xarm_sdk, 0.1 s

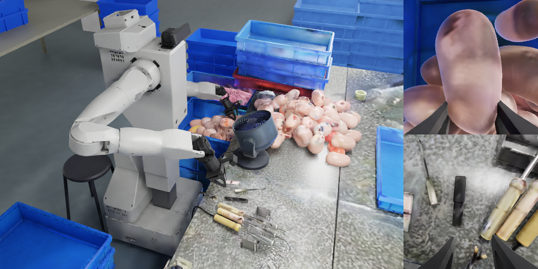R 496 -389 128, 48 13 -87, 25 -97 0, 38. L 294 579 -157, 59 -5 -81, -9 -100 0, 43. Camera 805 -1510 1166, -28 78 -56, 94 34 0
right.set_servo_cartesian([496.0, -388.6, 128.1, -179.7, -29.6, 14.1])
right.set_gripper_position(361)
left.set_servo_cartesian([294.1, 579.1, -157.2, -179.7, -36.0, -5.1])
left.set_gripper_position(408)

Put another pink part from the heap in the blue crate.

right.set_servo_cartesian([494.2, -386.6, 127.4, -179.6, -29.3, 14.1])
right.set_gripper_position(371)
left.set_servo_cartesian([292.4, 580.1, -159.7, -179.7, -35.5, -5.1])
left.set_gripper_position(611)
